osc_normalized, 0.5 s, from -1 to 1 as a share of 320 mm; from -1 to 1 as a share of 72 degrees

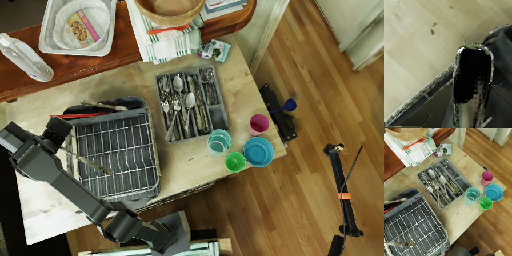R 388 227 262, 47 18 -86, 64 -74 19, 17. Camera 62 -118 1086, 27 -10 -96, -33 -94 0

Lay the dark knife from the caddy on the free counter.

[-0.279, 0.197, -0.069, -0.230, 0.006, 0.541, 1.00]
